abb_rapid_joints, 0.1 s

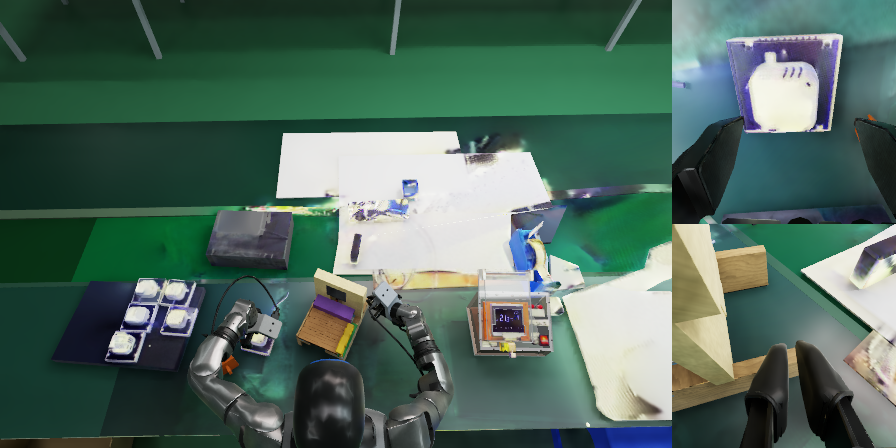R joints -44 -38 22 24 23 22 41, 386 -102 82, 55 66 -51, 77 -64 0, 7. L joints -70 67 -77 19 0 4 -69, 291 235 69, -2 1 -100, -96 27 2, 72. Camera -97 -6 1178, 57 0 -82, -1 -100 -1
T_ROB_R: MoveAbsJ [-43.8,-38.0,22.0,23.8,23.3,21.7,40.5], vmax, fine, tool0;
T_ROB_R: g_MoveTo 7.1;
T_ROB_L: MoveAbsJ [-70.4,67.1,-76.5,18.9,-0.1,4.3,-69.0], vmax, fine, tool0;
T_ROB_L: g_MoveTo 72.3;

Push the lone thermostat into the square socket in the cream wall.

T_ROB_R: g_MoveTo 7.4;
T_ROB_L: MoveAbsJ [-71.5,64.8,-75.9,22.5,-1.0,4.6,-69.6], vmax, fine, tool0;
T_ROB_L: g_MoveTo 73.0;
